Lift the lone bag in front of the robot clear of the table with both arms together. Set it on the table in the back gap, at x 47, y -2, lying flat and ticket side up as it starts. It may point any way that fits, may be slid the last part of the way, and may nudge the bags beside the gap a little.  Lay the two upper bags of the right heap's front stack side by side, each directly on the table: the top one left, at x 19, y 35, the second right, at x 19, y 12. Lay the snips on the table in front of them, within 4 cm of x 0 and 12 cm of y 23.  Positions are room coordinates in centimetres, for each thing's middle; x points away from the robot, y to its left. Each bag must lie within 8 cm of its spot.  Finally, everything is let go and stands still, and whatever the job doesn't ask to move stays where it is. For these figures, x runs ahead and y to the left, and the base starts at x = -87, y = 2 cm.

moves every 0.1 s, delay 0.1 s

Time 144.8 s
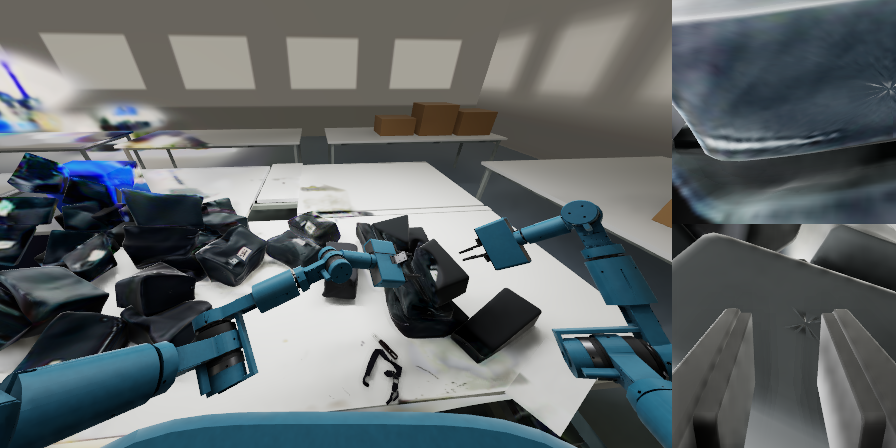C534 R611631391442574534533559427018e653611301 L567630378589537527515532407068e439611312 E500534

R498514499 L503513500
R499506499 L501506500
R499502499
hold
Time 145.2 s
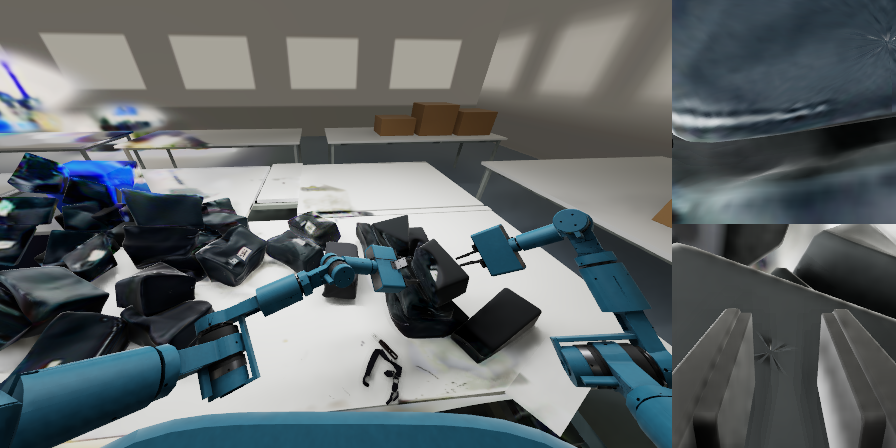C534 R611634391442575533533559426018e652614300 L567634378589537527515532406068e440611311 E500534

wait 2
R498500500 L502500501
R496500499 L504500501
R493500498 L507499501
R491500497 L510499502
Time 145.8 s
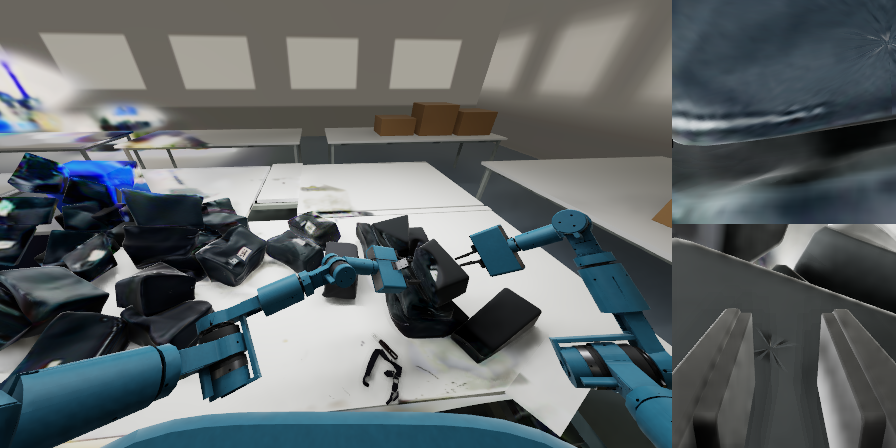C534 R609634391442574534533559426018e652614300 L569634379589537527515532406068e441610312 E500534

R492500498 L508499502
R494500499 L505499502
R497497500 L502497502
R498495500 L500495502
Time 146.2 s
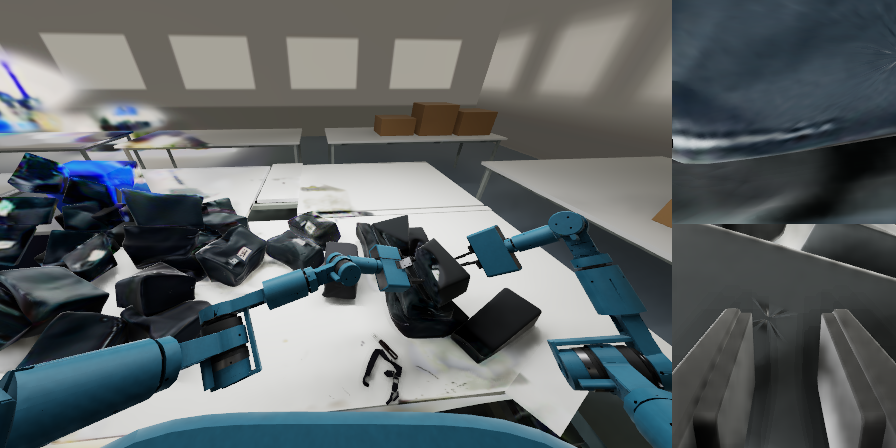C534 R607634390443575534533559426018e651615300 L571634379589537527515532406068e442605314 E500534

R494485504 L495485504
R491476507 L492476507
R489471509 L490471509e495495504
R489470509 L489470510e495495504
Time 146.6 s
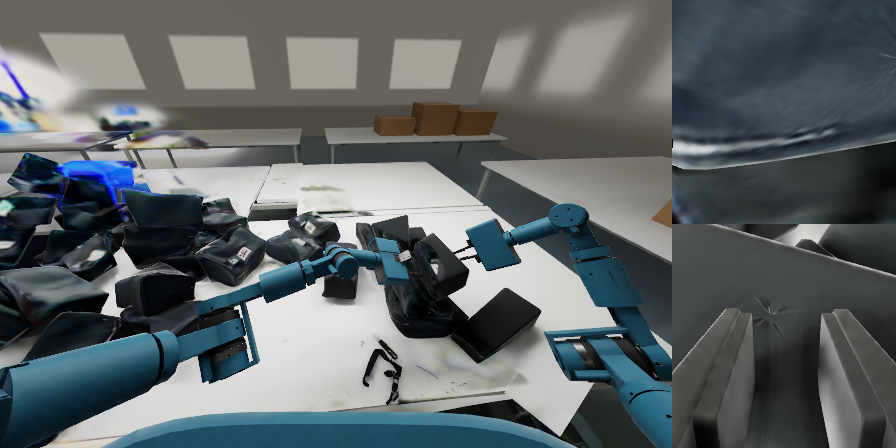C534 R604626392443575534533559426018e649611304 L568626382589537527515532406068e441603316 E500534

R492478507 L493478507
R495486505e491493510 L496486505
R497493502e493498506 L498493502
R497497500 L499497501
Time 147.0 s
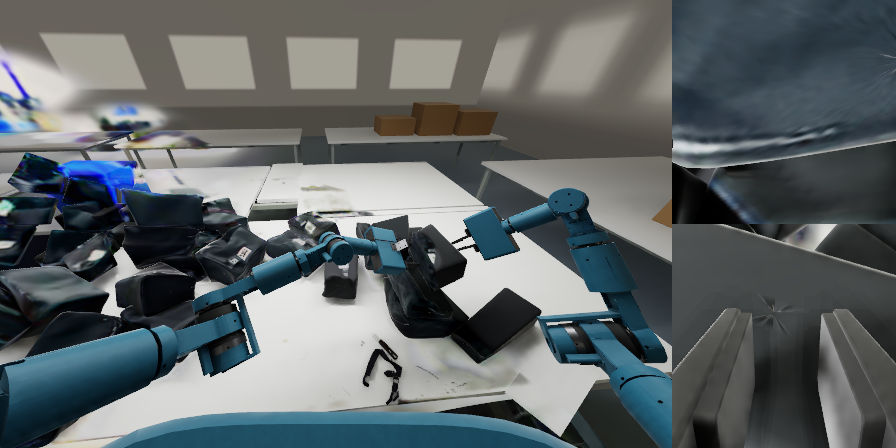C534 R601620394443575533534559426018e647607308 L566619384589537527515532407068e439601317 E500534

hold
hold
hold
R493501499499500500500 L493501499501500501500
R486502498498500501500 L486502498
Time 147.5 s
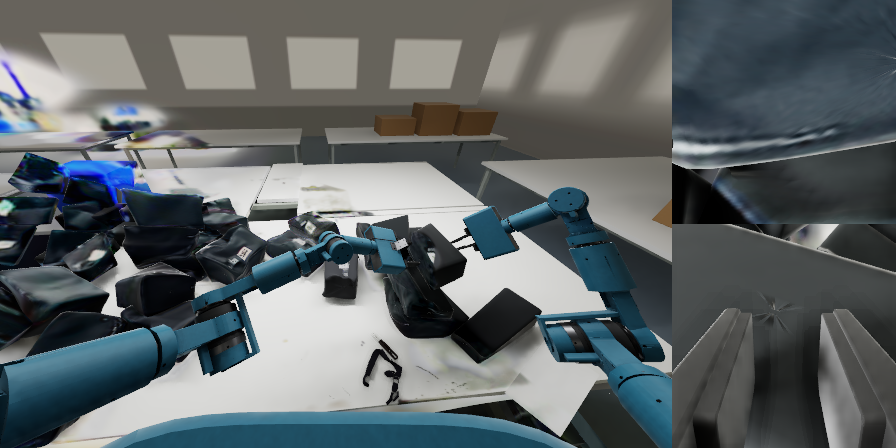C534 R601620394443575533533558426018e645608309 L566618383589537527515533407068e436602318 E500534

R470505495497500502500 L470506497500501503500
R458507492496500502500 L457508496499502504500
R451510491496499503500 L451508497499501504500
R449510491496499503500 L449509497499501504500e461519497
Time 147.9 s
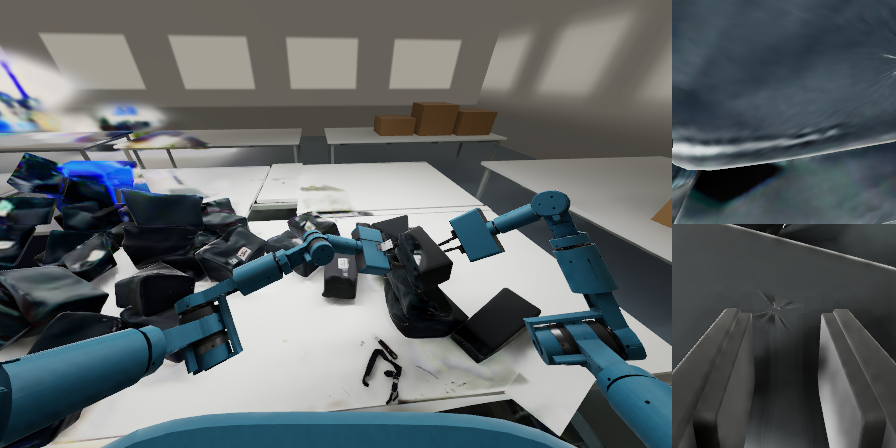C534 R585622391440574530531556423018e639611310 L550621381588541525512532406068e424606318 E500534

R449510490496500503500 L448509496500502504500e463519494
R449509491496500504500e467515503 L449508496500501504500
R449510490496499504500e465514503 L449509496500501504500
R447509490496499504500 L449509496500501504500
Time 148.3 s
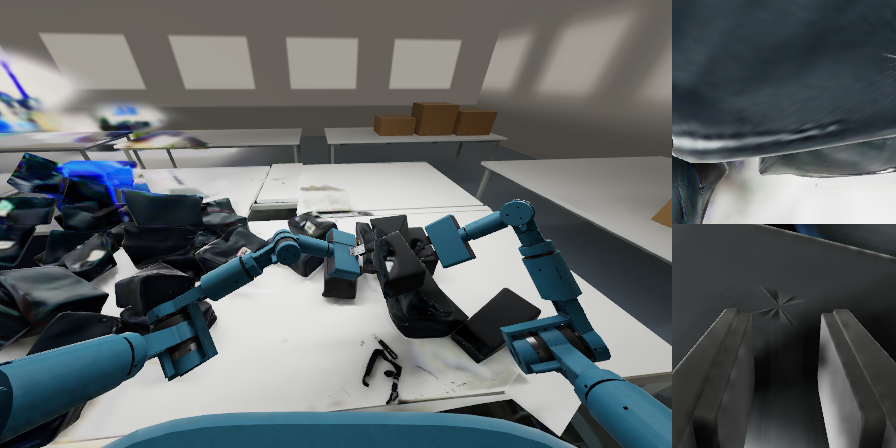C534 R564626387436573525528552419018e627617311 L528625379585547523507533406068e407612317 E500534

R447509490495500504500 L449509496500501504500e465510492
R448509490495500503500 L449509496500502504500e467509490
R449510490496500503500 L450509496499501504500
R449511490496500504500 L449509495500501505500
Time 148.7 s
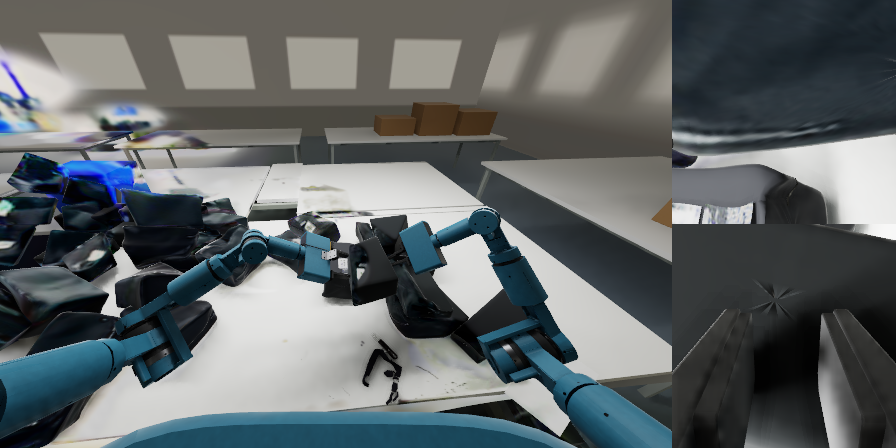C534 R542630383433571521525548416018e614621311 L506628376583553520503532405068e391614313 E500534

R449512489496499504500 L449511494500501505500
R449513488496500504500e465510494 L450512494500500506500
R450514488497500503500e466510492 L451513493500500506500
R450515487497499503500 L451514493500500506500
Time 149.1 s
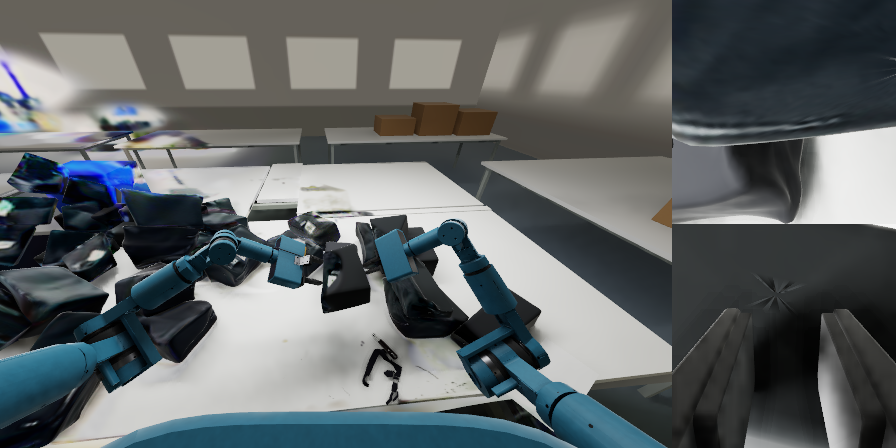C534 R521636379429569517522545413018e601625308 L485634373578560519499532405068e375614309 E500534

R451516487496499503500 L451516492500499507500e468501484
R451517487496500503500 L451517491500499508500e469502482
R452519487497500503500 L453517489501499507500
R452520486497499503500e482503493 L453518489501498507500
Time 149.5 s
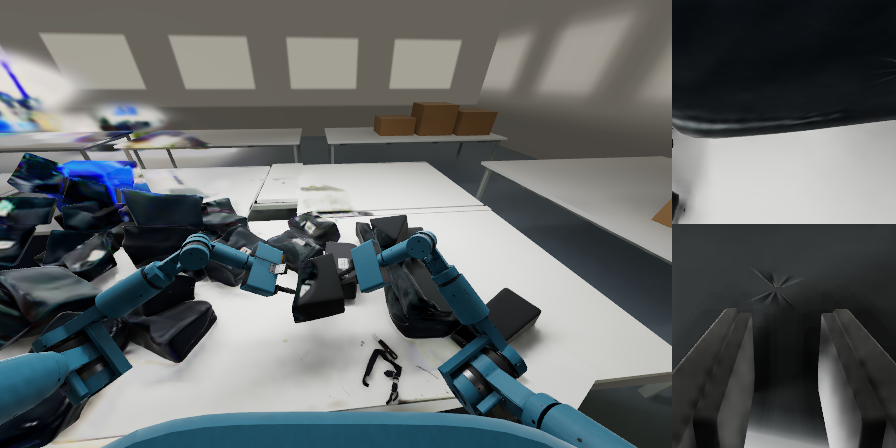C534 R501643374426566514520542411018e590627305 L465640369571567521496533406068e361613302 E500534

R453520485497499502500e485500495 L452520489500498508500
R454520486498499502500 L453519489500498508500
R453520486497499502500 L453519489500498508500
R453520486497500502500 L453519489500498508500
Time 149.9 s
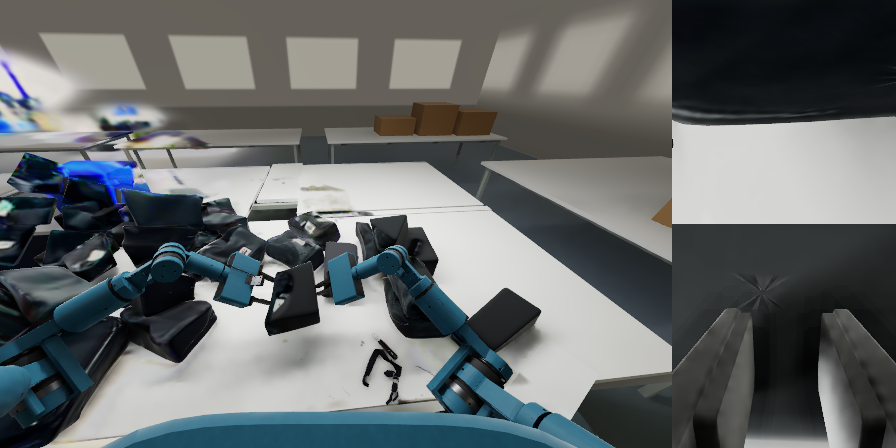C534 R481652368424564511520538410018e581628302 L445648364562575523495532405068e349611293 E500534

R452519486497500503500e482495498 L452519489501498509500
R452519485497499503500e483491501 L452519488501498509500
R455521486498499502500 L453519488500498508500
R453519486498500502500 L453519488500499508500
